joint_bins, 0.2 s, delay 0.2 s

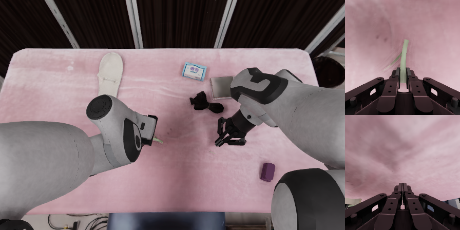R joints 8 25 -13 -125 36 115 -32, 439 -189 61, -39 49 -78, -71 -70 -9, 1. L joints -8 15 -12 -145 -37 165 72, 449 84 51, 7 -24 -97, -98 18 -12, 10. Camera 217 -14 849, 38 0 -93, 4 -100 1

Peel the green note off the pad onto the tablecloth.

128 130 128 129 129 129 127 0 129 131 128 129 126 130 131 1
